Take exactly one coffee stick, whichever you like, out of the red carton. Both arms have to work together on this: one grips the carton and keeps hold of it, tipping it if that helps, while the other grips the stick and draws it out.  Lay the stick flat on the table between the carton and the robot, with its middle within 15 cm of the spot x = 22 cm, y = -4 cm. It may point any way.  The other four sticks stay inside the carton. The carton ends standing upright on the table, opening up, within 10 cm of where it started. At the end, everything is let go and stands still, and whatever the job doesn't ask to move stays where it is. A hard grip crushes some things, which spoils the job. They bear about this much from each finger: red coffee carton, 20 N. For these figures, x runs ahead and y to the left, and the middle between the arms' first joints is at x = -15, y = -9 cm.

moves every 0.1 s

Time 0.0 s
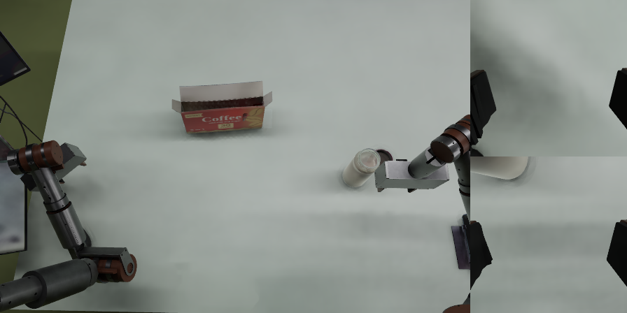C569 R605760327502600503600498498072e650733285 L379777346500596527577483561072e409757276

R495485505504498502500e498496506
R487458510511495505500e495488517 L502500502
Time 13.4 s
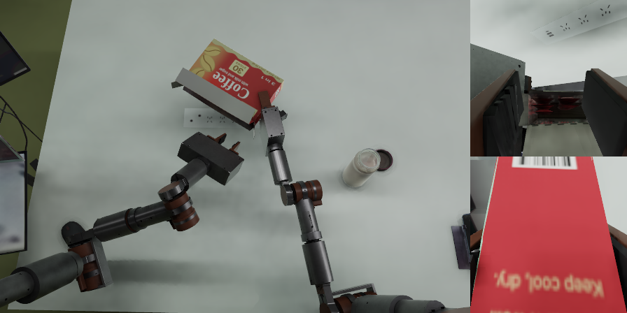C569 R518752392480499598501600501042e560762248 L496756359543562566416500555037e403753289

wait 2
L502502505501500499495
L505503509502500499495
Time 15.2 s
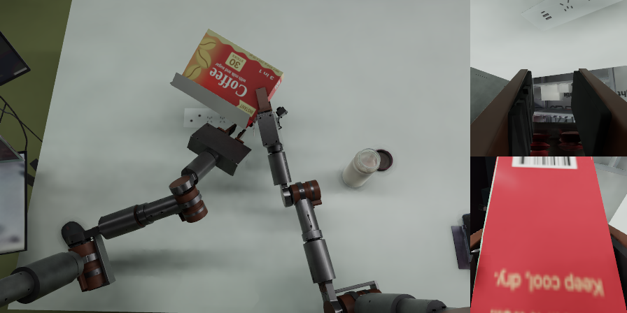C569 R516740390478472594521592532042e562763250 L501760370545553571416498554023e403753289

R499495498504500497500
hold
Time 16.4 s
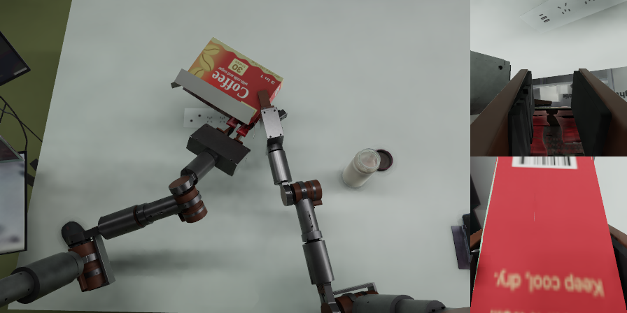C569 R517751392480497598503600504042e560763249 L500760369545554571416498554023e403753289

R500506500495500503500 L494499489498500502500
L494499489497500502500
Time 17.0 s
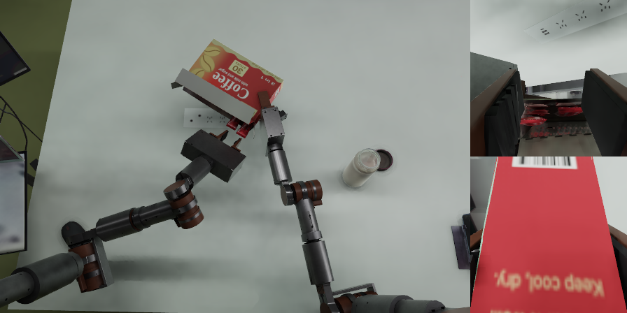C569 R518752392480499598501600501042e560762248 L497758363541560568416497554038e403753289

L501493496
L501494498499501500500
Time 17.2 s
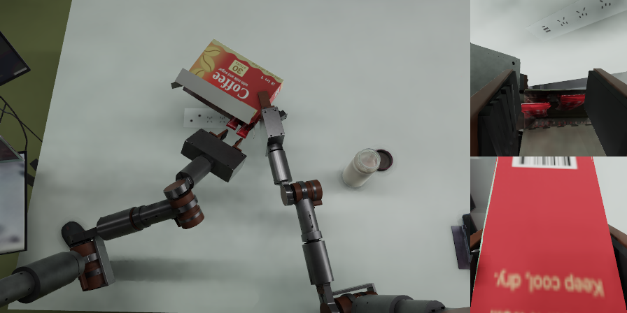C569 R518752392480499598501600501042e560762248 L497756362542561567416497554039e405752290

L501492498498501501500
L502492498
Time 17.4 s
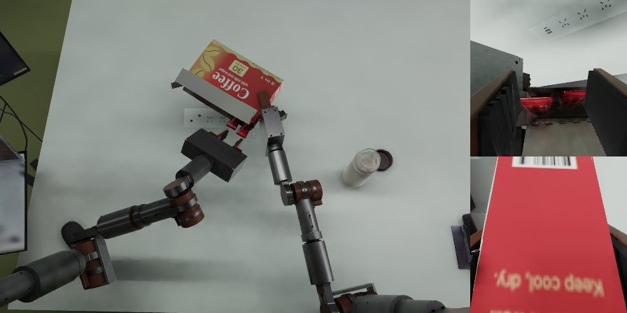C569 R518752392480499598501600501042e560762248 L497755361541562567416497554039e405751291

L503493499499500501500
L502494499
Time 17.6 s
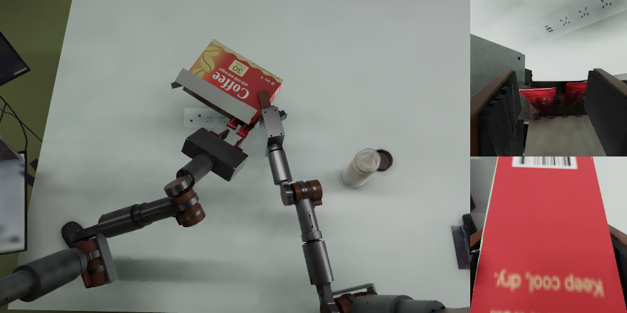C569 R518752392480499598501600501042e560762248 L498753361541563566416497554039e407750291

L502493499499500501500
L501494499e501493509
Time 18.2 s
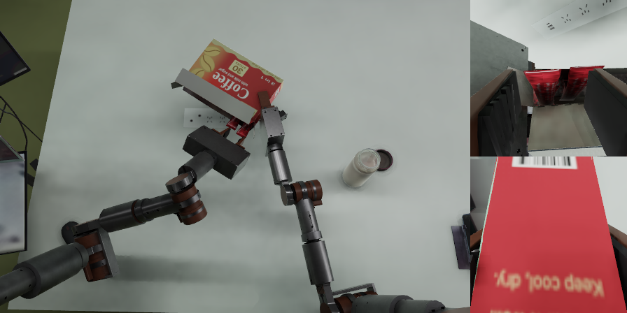C569 R518752392480499598501600501042e560762248 L499750361540565565416497554039e408747295

L501497500
L501497500
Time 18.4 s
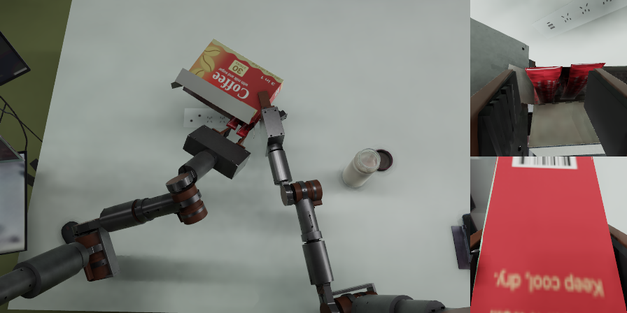C569 R518752392480499598501600501042e560762248 L499749361540565565416497554039e409746295

L501497500499500500500
L501498499e499494507
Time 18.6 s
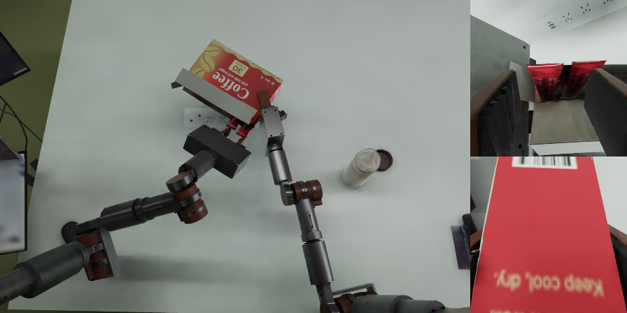C569 R518752392480499598501600501042e560762248 L500748360540565564416498554039e409746295

L501498500e499494507
L500498501500500501500
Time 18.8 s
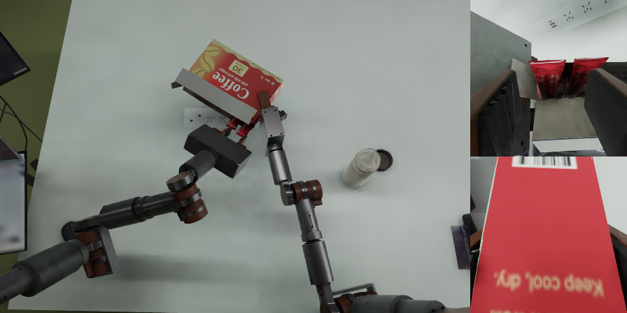C569 R518752392480499598501600501042e560762248 L500748360540565564416498554039e409745297

L501497500
L501497500
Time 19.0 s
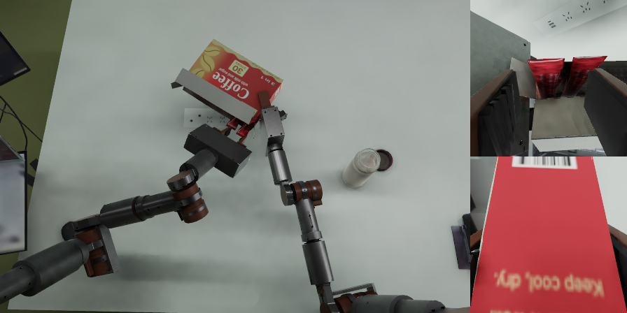C569 R518752392480499598501600501042e560762248 L500748360540565564416498554039e409744297

L501498499499500501500
L501498499
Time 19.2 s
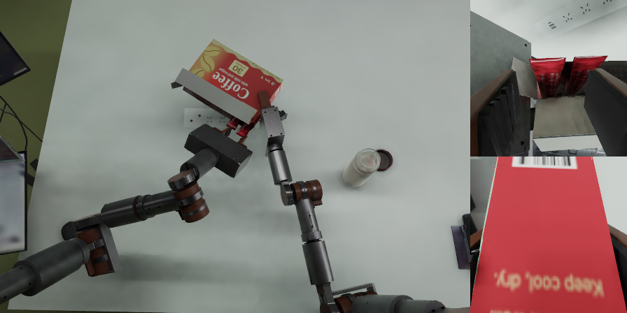C569 R518752392480499598501600501042e560762248 L500747360539566564416497554039e410743297

L501497500
hold
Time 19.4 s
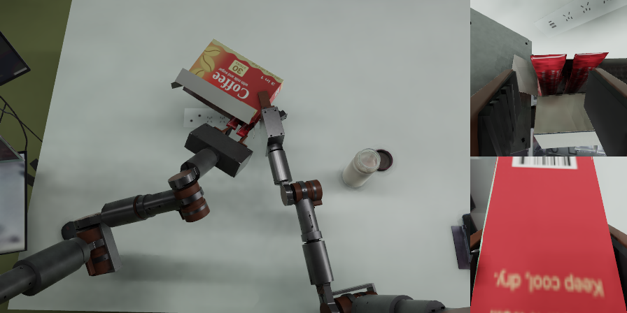C569 R518752392480499598501600501042e560762248 L500747360539566564416497554039e410743298

L501499500
L501498500e498495506
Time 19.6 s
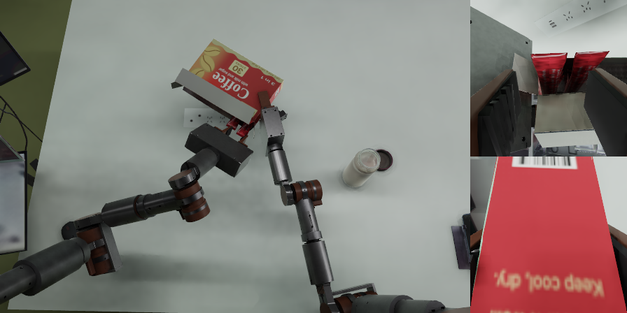C569 R518752392480499598501600501042e560762248 L501746360539566564416498554039e410743298

Le498495506
hold
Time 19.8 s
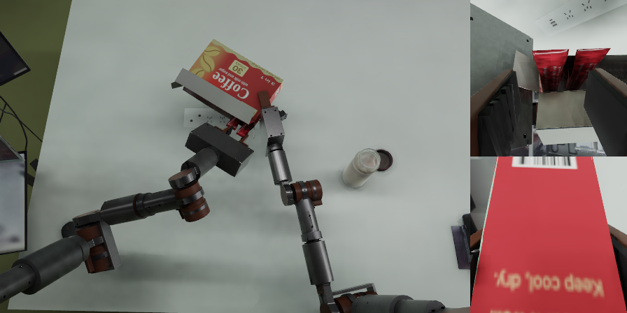C569 R518752392480499598501600501042e560762248 L501746360539566564416498554039e410742299

hold
hold
L501503502
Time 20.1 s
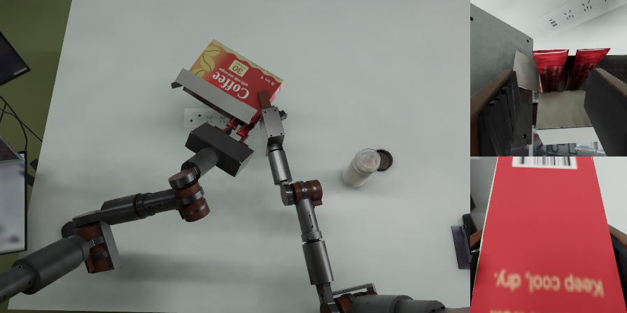C569 R518752392480499598501600501042e560762248 L501746360539566564416498554039e410742299

L503506504
L502506503
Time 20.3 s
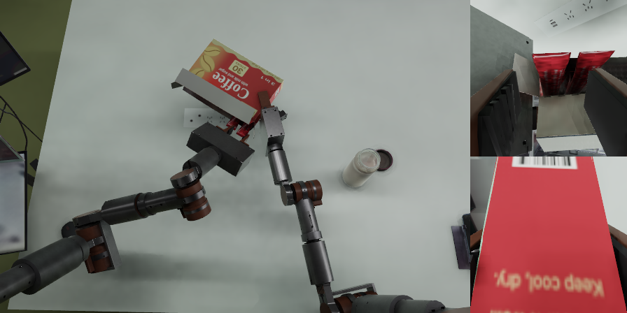C569 R518752392480499598501600501042e560762248 L501747361539566564416497555039e410742299

L502505503
L503505503
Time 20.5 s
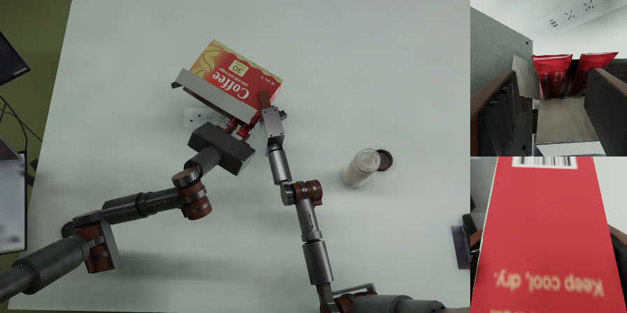C569 R518752392480499598501600501042e560762248 L502748362539566564416497555039e410742299

L502505503
L501504503
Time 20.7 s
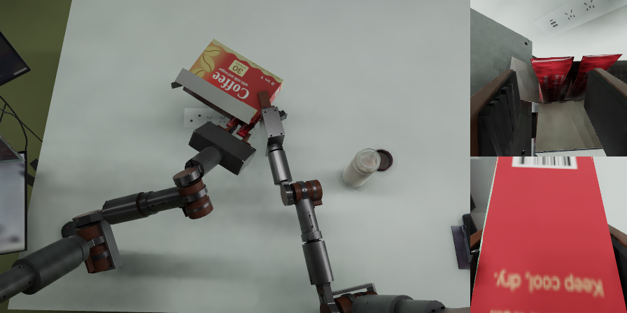C569 R518752392480499598501600501042e560762248 L502749363539566564416497555039e410742299

L502503503
L502503503
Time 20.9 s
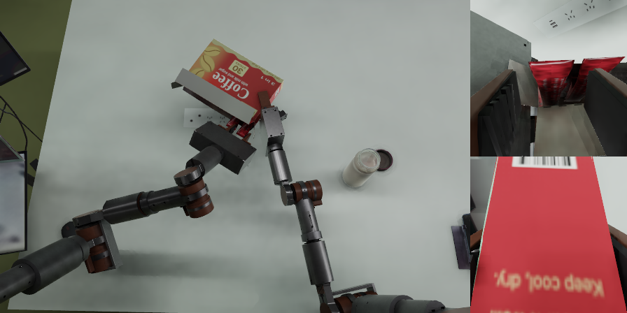C569 R518752392480499598501600501042e560762248 L503750363539566564416497554039e410742299

L501503502
L502502502
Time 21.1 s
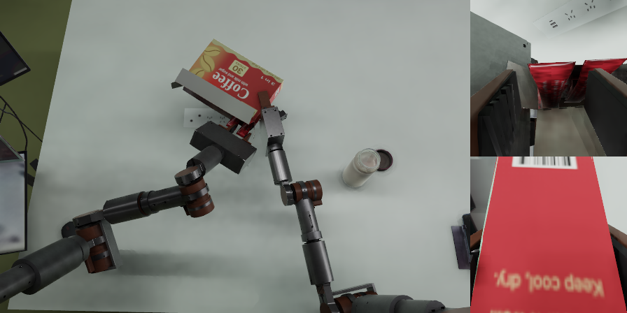C569 R518752392480499598501600501042e560762248 L503751364539566564416497554039e410742299

L502502502
L501502502
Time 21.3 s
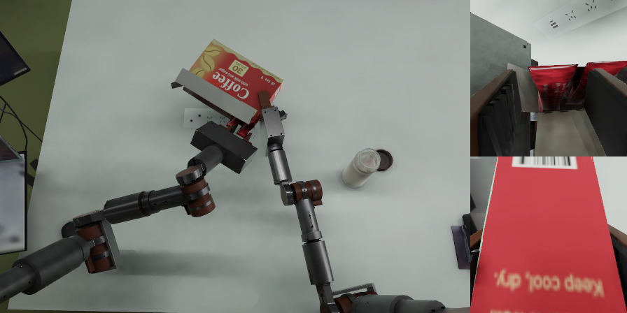C569 R518752392480499598501600501042e560762248 L503751364539566564416497554039e410742299

L501502502
L501502501
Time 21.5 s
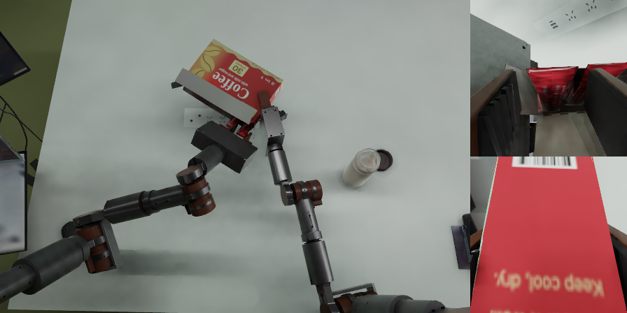C569 R518752392480499598501600501042e560762248 L503752364539566564416497554039e410742299

L501502501
L501501502
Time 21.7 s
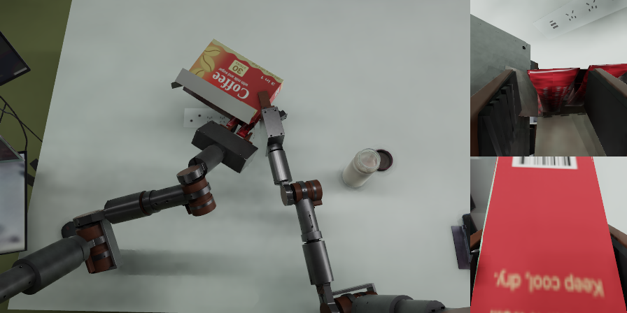C569 R518752392480499598501600501042e560762248 L504752365539566564416497554039e410742299

L501501502
hold
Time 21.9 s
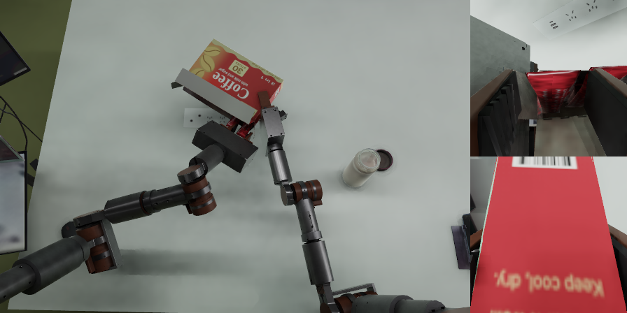C569 R518752392480499598501600501042e560762248 L504753365539566564416497554039e410742299

L500501500499500500495
L500501500499500500495
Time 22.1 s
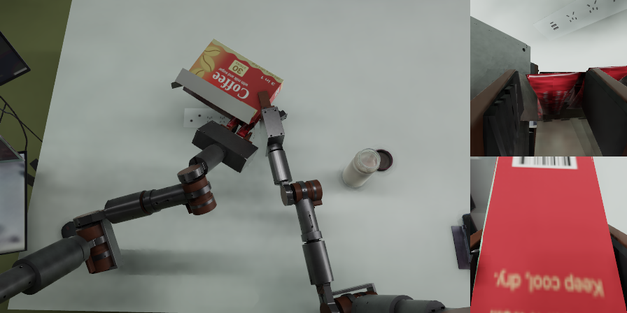C569 R518752392480499598501600501042e560762248 L504753365539567563416498554036e410742299

L500500500500500500494
L500500500500500500494
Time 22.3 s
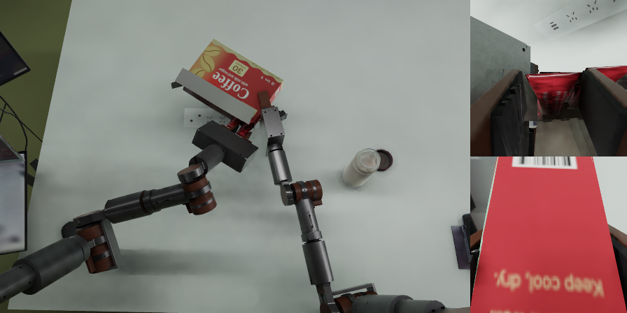C569 R518752392480499598501600501042e560762248 L504753365539567563416498554032e411742299

L500499500500500500494
L500500500500500500494
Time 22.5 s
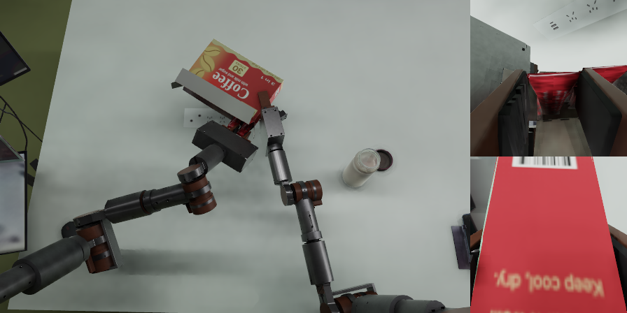C569 R518752392480499598501600501042e560762248 L504753365539567563416498554028e411742299

L500500501500500500494
L500500500500500500494
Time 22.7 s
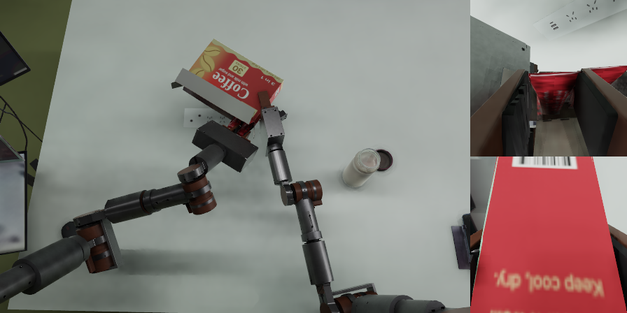C569 R518752392480499598501600501042e560762248 L504753365539567563416498554026e411742299

L500500500500500500494
L500500500500500500494
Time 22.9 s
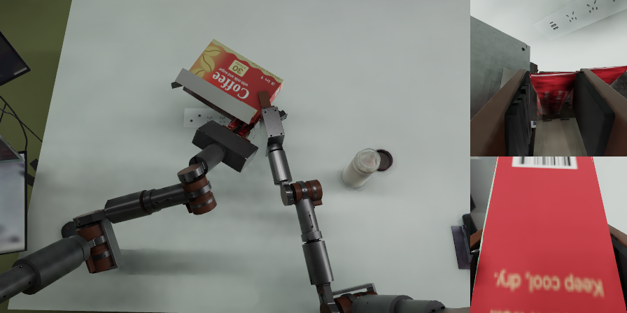C569 R518752392480499598501600501042e560762248 L504753365539567563416498554024e411742299

L500500500500500500495
L500500500500500500507
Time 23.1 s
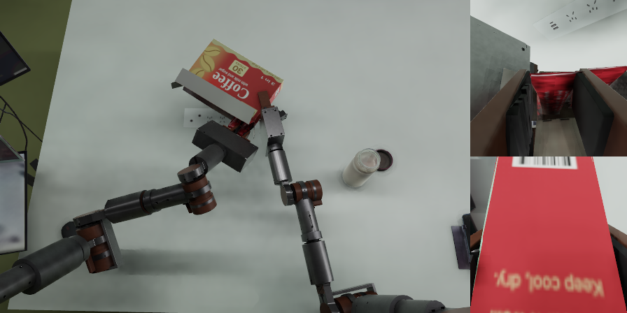C569 R518752392480499598501600501042e560762248 L504753365539567563416498554024e411742299

L500497500
L500494500
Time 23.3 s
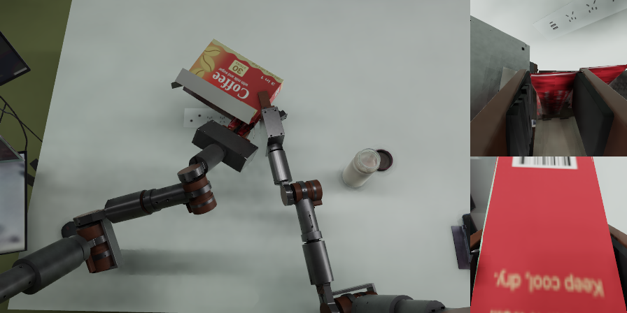C569 R518752392480499598501600501042e560762248 L504752365539567563416497554024e411741299

L500496500
hold
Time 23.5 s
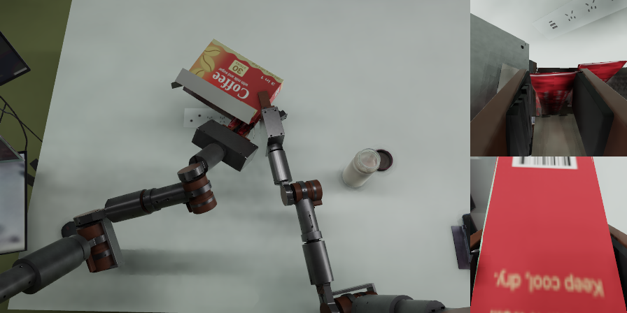C569 R518752392480499598501600501042e560762248 L504752365539567563416497554024e411741299

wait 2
L497500495
L494500490
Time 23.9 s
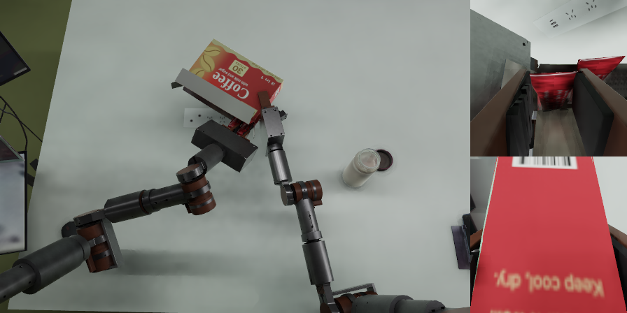C569 R518752392480499598501600501042e560762248 L503751364539567563416498554024e411742299

L493500489
L493501489
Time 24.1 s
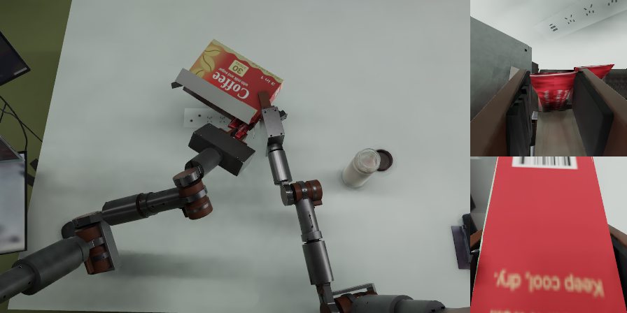C569 R518752392480499598501600501042e560762248 L501751362539567563416497554024e409743298

L494500489
L494500489
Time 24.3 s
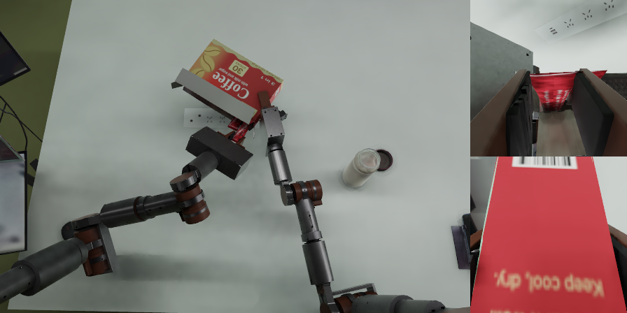C569 R518752392480499598501600501042e560762248 L500751359539567563416497554024e408744297

L494501489
L493501489
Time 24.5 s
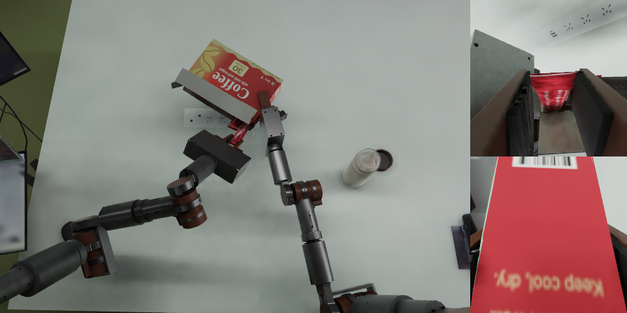C569 R518752392480499598501600501042e560762248 L499751357539567563416497554024e407745296

L493500489
L493500489
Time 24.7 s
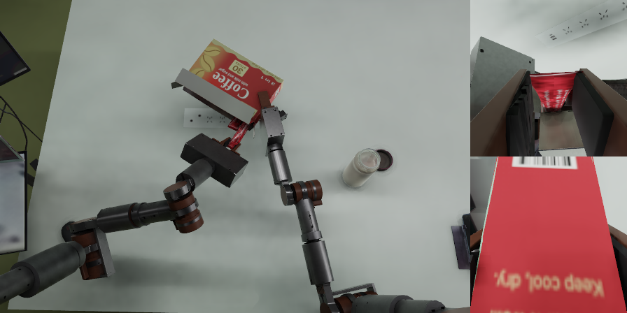C569 R518752392480499598501600501042e560762248 L497751354539567563416497554024e406747295

L493500489e500510489
L493500489e501510488
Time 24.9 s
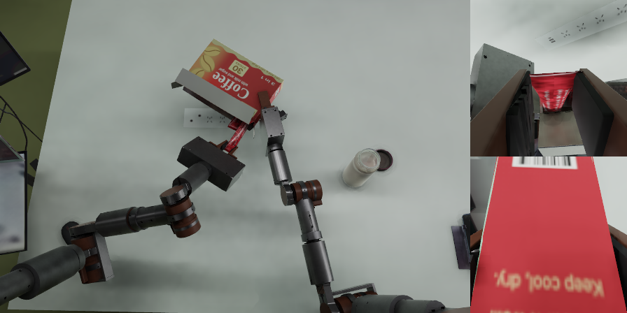C569 R518752392480499598501600501042e560762248 L495751352539567564416497554024e406749293

L494501488
L494501489
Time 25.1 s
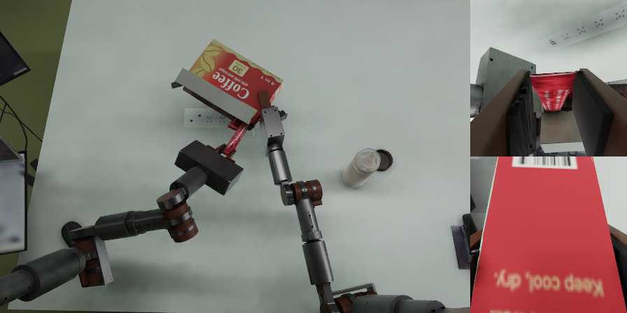C569 R518752392480499598501600501042e560762248 L494751350539567563416498554024e406750292

L494501489
L493501489
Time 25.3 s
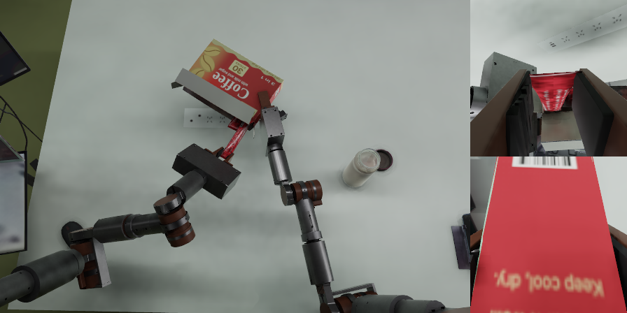C569 R518752392480499598501600501042e560762248 L492751347539567563416497554024e405751290

L493500489e501509488
L493500489e502510486
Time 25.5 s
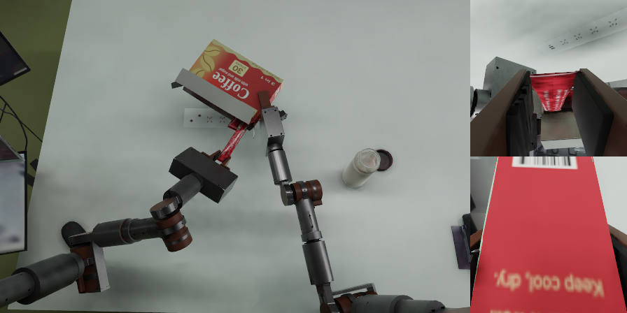C569 R518752392480499598501600501042e560762248 L490751345539567564416497554024e405753288

L493501488
L493501489
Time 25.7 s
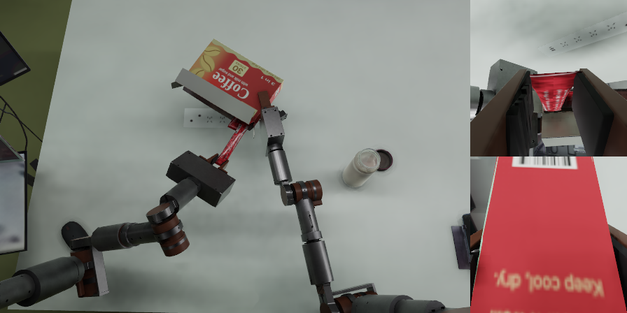C569 R518752392480499598501600501042e560762248 L489751342539567563416498554024e404755286

R500506500498500501500 L495501490
R500511500496500501500 L495502490
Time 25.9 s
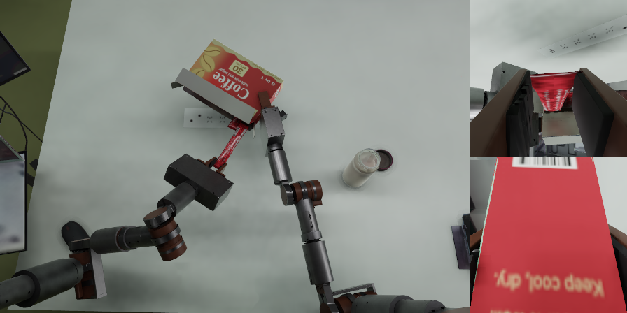C569 R518753392480500598501600500042e560762248 L488751340539567563416497554024e404756285

R500513500496500501500 L494503491e502509485
R500514500496500501500 L495504491e502510483
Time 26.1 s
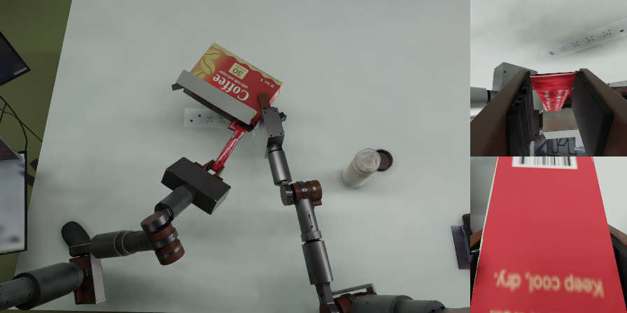C569 R518756392480504598500600496042e560762248 L486752339539567564416497554024e403757282

R500513500495500501500 L495506491
R500513500495500502500 L495507492
